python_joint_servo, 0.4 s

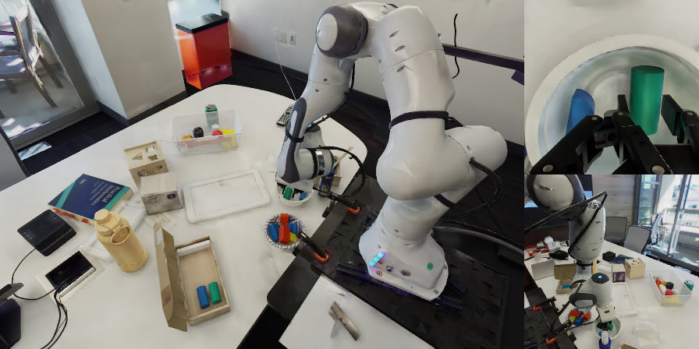R joints -31 49 9 -141 8 195 36, 398 -140 33, 12 5 -99, 94 32 13, 38. Camera 34 516 904, 42 -55 -72, -80 -61 0
arm.servo_j([-0.549, 0.854, 0.163, -2.461, 0.146, 3.405, 0.636])
arm.gripper.move(0.038)

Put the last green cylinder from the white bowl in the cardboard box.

arm.servo_j([-0.536, 0.865, 0.156, -2.454, 0.152, 3.416, 0.643])
